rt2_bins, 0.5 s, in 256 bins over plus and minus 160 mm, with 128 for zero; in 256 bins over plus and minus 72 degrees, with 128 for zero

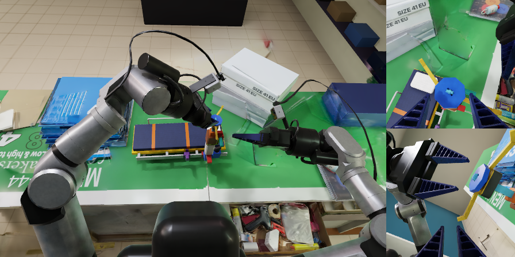R 374 -169 366, 19 98 5, 47 -5 -88, 17. L 438 -102 382, 30 -68 -67, -93 -38 -3, 49. Camera -5 -1 922, 59 -6 -81, -4 -100 4

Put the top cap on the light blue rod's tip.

0 128 128 128 128 128 128 212 115 130 137 114 119 169 117
